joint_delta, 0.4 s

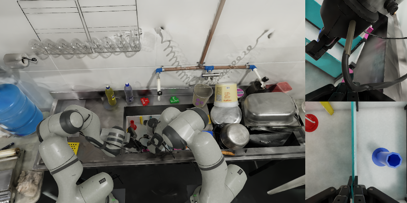R joints 37 42 -4 -128 -13 177 47, 442 -7 -94, 13 1 -99, 0 -100 -1, 6. L joints 32 46 -42 -140 -74 154 126, 350 47 -35, -10 -81 -57, -78 -29 55, 0. Camera -122 16 1250, 56 -3 -83, -5 -100 0

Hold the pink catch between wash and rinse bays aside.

R501500499500503499498514 L497502499501496507501500
